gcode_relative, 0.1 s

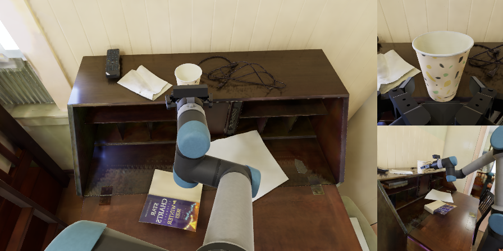R 711 -15 301, 92 3 -38, 3 -100 0, 85. Camera 149 -4 877, 59 -1 -80, -2 -100 0

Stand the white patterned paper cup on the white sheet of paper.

G91 G1 X1.6 Y0.2 Z-0.1 A0.0 B0.0 C0.0 S85.0
